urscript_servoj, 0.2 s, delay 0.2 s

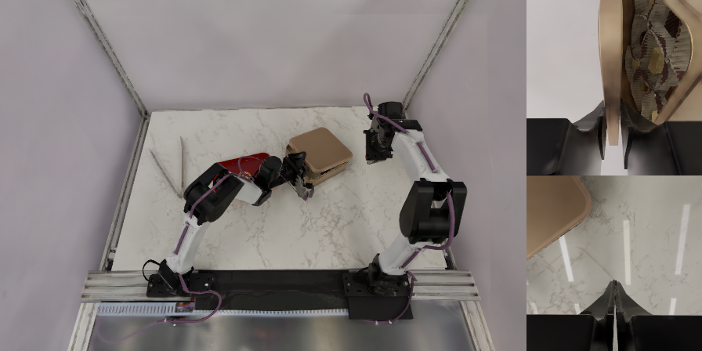R joints -3 98 82 -50 1 0, 379 -320 149, 42 -1 -91, -4 -100 0, 0. L joints -43 132 67 53 17 90, 431 -106 92, 51 -84 -19, -16 12 -98, 13. Camera -164 13 974, 51 3 -86, 0 -100 -3
servoj([-0.0506, 1.7131, 1.4356, -0.8670, 0.0149, 0.0046]) # right
rq_move(255) # right
servoj([-0.7423, 2.2967, 1.1683, 0.9300, 0.2884, 1.5682]) # left
rq_move(217) # left

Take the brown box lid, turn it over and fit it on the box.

servoj([-0.7412, 2.2485, 1.0715, 0.9409, 0.3153, 1.5859]) # left
rq_move(255) # left
